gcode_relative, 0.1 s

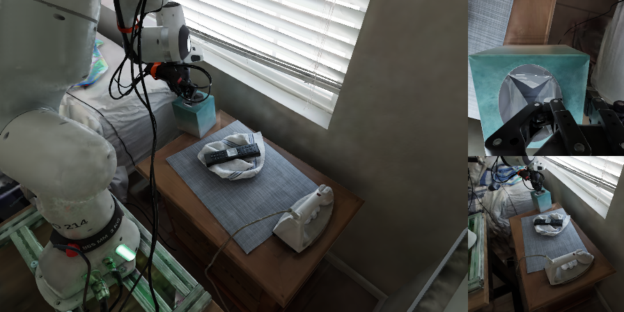R 498 306 105, 0 0 -100, -16 99 0, 28. Camera -24 -414 792, 49 44 -76, 67 -75 0

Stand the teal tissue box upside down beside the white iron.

G91 G1 X0.0 Y0.0 Z0.0 A-0.7 B-0.1 C0.0 S27.5
